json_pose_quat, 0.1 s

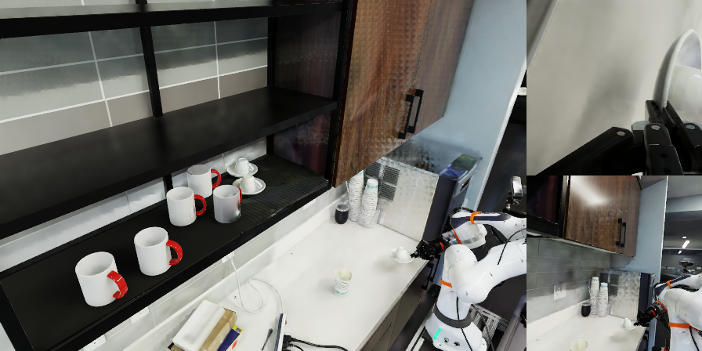R 254 -291 107, 63 56 -54, 48 27 84, 5. Camera -101 1219 1307, 59 -65 -48, -73 -68 0
{"arm": {"position": [0.254, -0.291, 0.107], "rotation": [0.171, 0.403, 0.780, 0.448], "gripper": 0.005}}

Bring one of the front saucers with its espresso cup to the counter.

{"arm": {"position": [0.236, -0.303, 0.075], "rotation": [0.178, 0.399, 0.777, 0.453], "gripper": 0.000}}
